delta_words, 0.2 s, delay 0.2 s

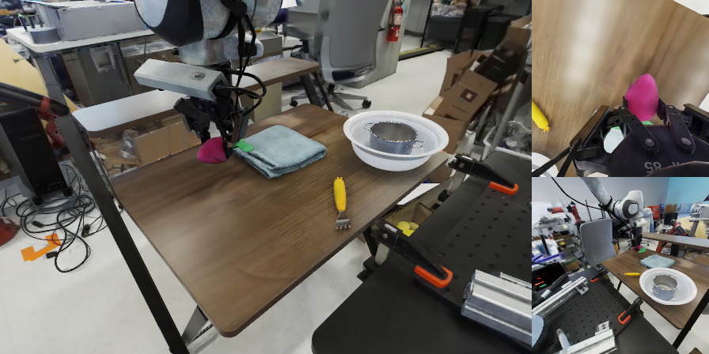R -100 300 521, -2 100 1, -89 -2 46, 45. Camera 381, -1 58 82, 100 2 0

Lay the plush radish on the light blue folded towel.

R right 84 up 4 away 82 tipnear 1 tipright 1 close 40
